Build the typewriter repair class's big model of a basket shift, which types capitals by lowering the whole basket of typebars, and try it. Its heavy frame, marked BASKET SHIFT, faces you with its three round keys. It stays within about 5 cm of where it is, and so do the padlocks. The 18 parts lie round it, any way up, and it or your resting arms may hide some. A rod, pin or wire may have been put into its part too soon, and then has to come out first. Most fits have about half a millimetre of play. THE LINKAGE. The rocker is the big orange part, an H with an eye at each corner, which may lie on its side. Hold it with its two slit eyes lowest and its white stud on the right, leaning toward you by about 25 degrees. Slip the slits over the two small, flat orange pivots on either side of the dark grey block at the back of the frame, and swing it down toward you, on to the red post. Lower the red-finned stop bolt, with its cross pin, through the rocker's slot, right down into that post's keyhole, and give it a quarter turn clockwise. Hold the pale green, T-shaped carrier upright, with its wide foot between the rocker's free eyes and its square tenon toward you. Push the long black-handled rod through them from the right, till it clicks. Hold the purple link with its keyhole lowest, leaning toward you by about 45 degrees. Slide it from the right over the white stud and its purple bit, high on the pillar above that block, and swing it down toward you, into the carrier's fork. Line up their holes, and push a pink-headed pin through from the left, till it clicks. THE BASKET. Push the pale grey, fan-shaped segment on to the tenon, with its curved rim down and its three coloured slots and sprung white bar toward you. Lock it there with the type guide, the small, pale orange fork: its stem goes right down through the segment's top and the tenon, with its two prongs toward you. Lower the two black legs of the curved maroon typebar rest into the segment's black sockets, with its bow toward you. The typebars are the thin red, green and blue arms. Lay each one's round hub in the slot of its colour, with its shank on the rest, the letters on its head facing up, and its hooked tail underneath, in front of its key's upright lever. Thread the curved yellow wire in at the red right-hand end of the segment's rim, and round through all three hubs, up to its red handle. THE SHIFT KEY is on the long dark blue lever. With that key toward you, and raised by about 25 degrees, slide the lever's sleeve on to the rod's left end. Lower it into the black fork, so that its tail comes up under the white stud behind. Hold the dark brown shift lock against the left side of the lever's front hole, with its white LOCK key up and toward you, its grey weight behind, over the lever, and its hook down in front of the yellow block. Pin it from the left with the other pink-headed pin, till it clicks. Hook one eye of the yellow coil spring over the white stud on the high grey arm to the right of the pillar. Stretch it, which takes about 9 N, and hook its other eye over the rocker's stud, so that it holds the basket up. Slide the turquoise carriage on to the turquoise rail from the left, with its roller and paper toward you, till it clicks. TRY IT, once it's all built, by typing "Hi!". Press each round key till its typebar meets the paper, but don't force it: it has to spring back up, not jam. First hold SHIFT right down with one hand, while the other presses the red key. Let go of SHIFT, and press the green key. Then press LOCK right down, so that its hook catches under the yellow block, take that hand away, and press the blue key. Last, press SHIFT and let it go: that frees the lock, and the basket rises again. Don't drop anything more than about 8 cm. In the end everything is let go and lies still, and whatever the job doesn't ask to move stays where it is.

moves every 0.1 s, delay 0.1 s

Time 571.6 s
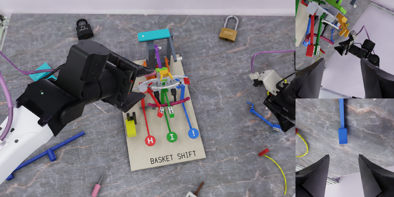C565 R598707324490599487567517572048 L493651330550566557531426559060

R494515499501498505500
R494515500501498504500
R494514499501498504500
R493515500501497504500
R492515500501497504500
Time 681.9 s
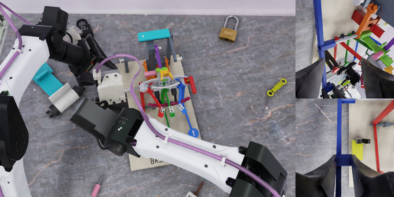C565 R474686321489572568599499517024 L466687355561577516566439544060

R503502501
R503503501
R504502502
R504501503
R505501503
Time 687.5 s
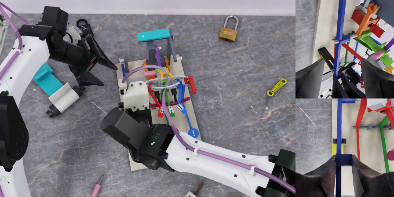C565 R487690322485562577598501518024 L466687355561577516566439544060

R499507499507501500490
R499506499507501500490
R499505499505501500490
R499503500503501500490
R499502500
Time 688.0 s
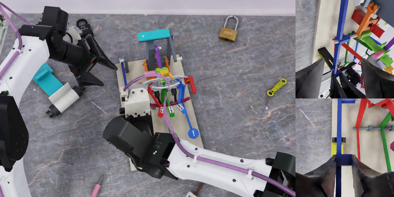C565 R487692322484557580598501518024 L466687355561577516566439544060

hold
hold
hold
hold
hold
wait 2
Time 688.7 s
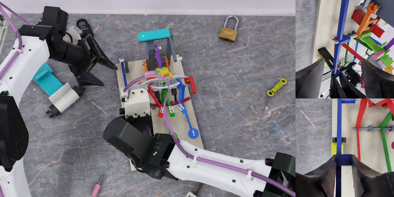C565 R487692321485557581598501518024 L466687355561577516566439544060

hold
R499502501
hold
hold
hold
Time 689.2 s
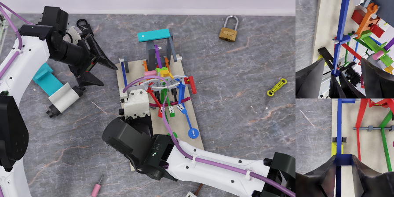C565 R487692321485556581598500518024 L466687355561577516566439544060

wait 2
R500503500503501500490
R500506499506501501490
R501509498508501501490
R501510498509500502490
R501507499507500501490
R501507500507499500490
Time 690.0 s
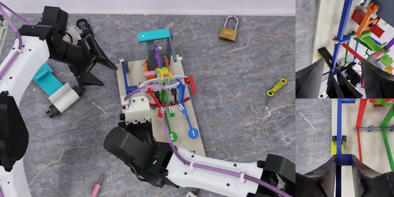C565 R487695321485549586599501517024 L466687355561577516566439544060

R501508500507499500490
R501507500506499500490
R500508500507499500490
R500508500507499500490
R501507500506499500490
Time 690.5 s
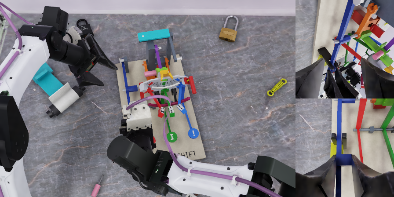C565 R487697320484541590599501517024 L466687355561577516566439544060

R501504500504499499490
R500502500
hold
hold
hold
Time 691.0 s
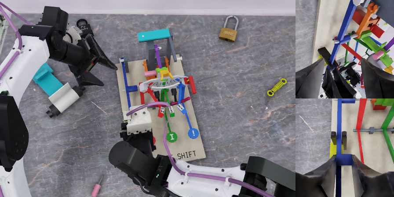C565 R487698320484538591599500517024 L466687355561577516566439544060

hold
R501500501500500500516
R502500502500500500516
R502500502500501500515
R503502501
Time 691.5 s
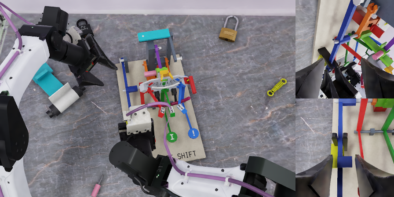C565 R486697321483536592599502517038 L466687355561577516566439544060

R503504499
R504505499498500498500
R503505498498499498500
R503505498498499498500
R503505498498499497500
R503506498498499497500
R503505498498499498500
R503505498
R502504498
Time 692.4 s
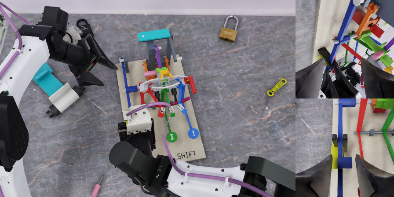C565 R487697321484537592599501517038 L466687355561577516566439544060

R501503499
hold
hold
hold
hold
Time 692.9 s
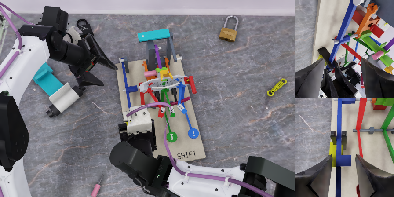C565 R487698320484538591598500518038 L466687355561577516566439544060

R500495496 L498503485501504503487
R500492491 L496506470502508507487
R500490488 L495508461503510510490
R501482484 L494505456506513512500
R501475479 L495503455508515513500
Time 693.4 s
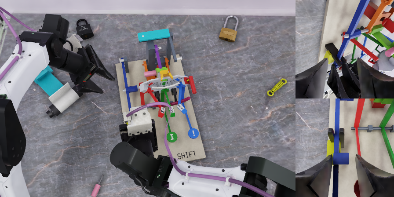C565 R488699319484540590598498518038 L465689346558581511572443540048

R501473478502501503500 L494506457507514514500
R511473481501498500512 L492510457506514514500
R521476486501495497512 L491512456506515515500
R526479489500493494508 L490513457505514515500
R523480489500489493514 L490512457506514515500
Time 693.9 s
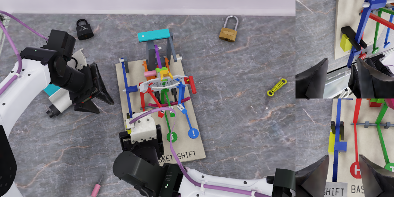C565 R492691312480540589597497523049 L465691329548587506584452523048

R518482488499486491514 L490512456506514515500
R518488489498485490510 L489512458505514515500
R518490489498484489500 L489512458505514515500
R517491489498483489500 L489513459506514515500
R516492488498483489500 L488514458505513515500
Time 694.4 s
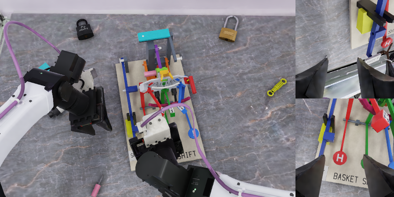C565 R500685308470544585592488538063 L463694312536593504593464506048

R515492488498482489500 L488514458505513515500
R514493487498482489500 L487513459505513515500
R513495487498482489500 L487514460504513515500
R513495487498482489500 L486514459504513516500
R513496486497482488500 L486514458504512516500
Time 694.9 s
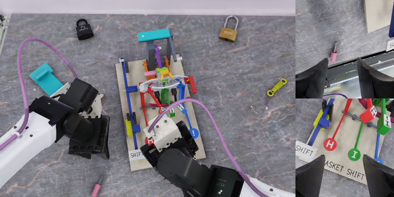C565 R506682305460550577581480555063 L462697295524597504596476487048

R513497487497483489500 L485514458504511516500
R513497486497482489500 L484513457504510517500
R512497486498481489500 L483513457504509517500
R511497486498482490500 L483514459503508517500
R512496485498480489500 L483511472502503514500
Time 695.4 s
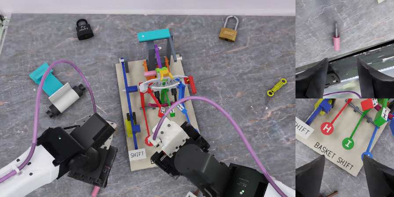C565 R512680301454558567566472570063 L462700278513599506593490466048

R513497483497478487500 L484508487501498511500
R514496482496476486500 L486506497501496508500
R512494481496474486500 L488506500501496507500
R509491481497473487500 L489506499501497506500
R507489481497473488500 L489506499501497506500
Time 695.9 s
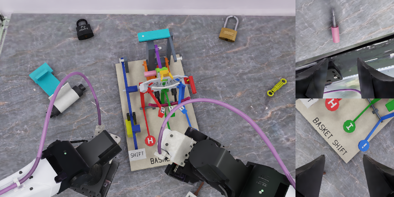C565 R519681296451570552542467585063 L461701275508599507593495464048

R507491481497472488500 L491505499500497505500
R507492481497473488500 L494503499500498503500
R506494481497473487500 L496501500
R505494480497473488500 L498501499
R504495480496472488500
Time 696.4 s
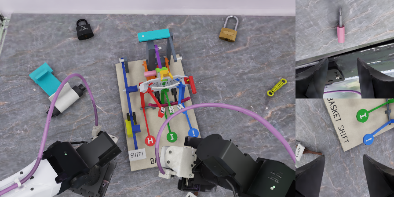C565 R524681290452581534510467594063 L458702275504600508594499467048

R503498480496472487500
R503501480495473487500
R502501480496473487500
R501502480495473488500
R500501480495473488500
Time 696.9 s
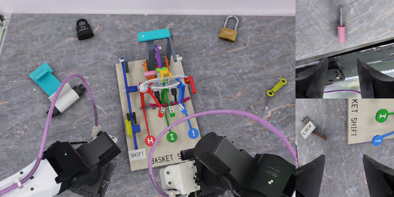C565 R527683284460590517477473594063 L458702275504600508594499467048

R498503479495473488500
R497503479495473488500
R496505479495473488500
R496505480495474488500
R495507480495474488500
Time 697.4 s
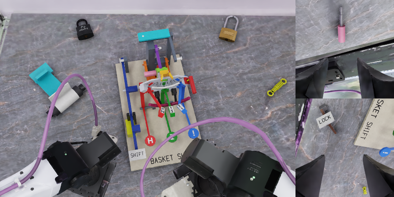C565 R527687278474597502447485583063 L458702275504600508594499467048

R495506481495476489500
R495504485496481491500
R494502488497485494500
R494501490497488495500
R493501491497489496500
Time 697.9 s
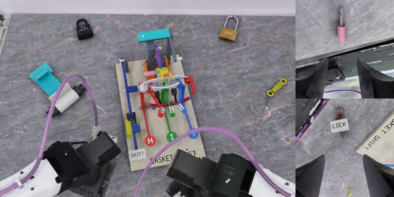C565 R526690274486599494429494570063 L458702275504600508594499467048

R493502492497490495500
R492502492498490495500
R493501492498491496500
R494499493498493497500
R496497496499495498500
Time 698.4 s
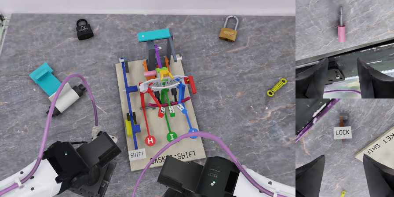C565 R524693272492599491423500563063 L458702275504600508594499467048

R497495497499497499500
R497495497499497499500
R497495497
R497495497
R498496497
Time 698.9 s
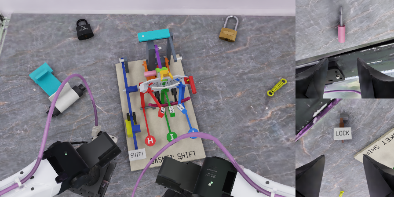C565 R523692272492599490421500562063 L458702275504600508594499467048

R500498497
R501500498
hold
hold
hold
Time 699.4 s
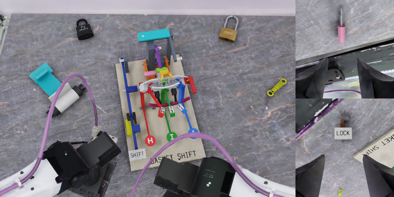C565 R524692271494599490421502561063 L458702275504600508594499467048

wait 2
R499503499
R499506498
R499508498
R499511498
R499514499
R500515498
R501516498
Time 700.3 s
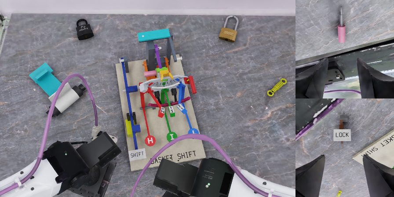C565 R523693271494599490420501560063 L458702275503600508594499467048

R500516498
R501515498
R500515498499502500500
R500516498
R501515498
